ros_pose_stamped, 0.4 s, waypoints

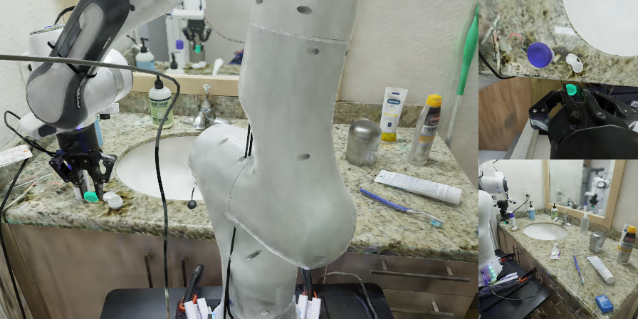R 287 340 72, 0 -1 -100, -7 -100 1, 30. Camera -402 46 577, 85 -3 -53, -3 -100 0
pose: {position: {x: 0.2875, y: 0.3398, z: 0.0723}, orientation: {x: 0.999, y: -0.035, z: 0.003, w: 0.006}}
gripper: {position: 0.0297}

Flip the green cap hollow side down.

pose: {position: {x: 0.2969, y: 0.2923, z: 0.0741}, orientation: {x: 0.959, y: -0.170, z: -0.225, w: -0.036}}
gripper: {position: 0.0004}
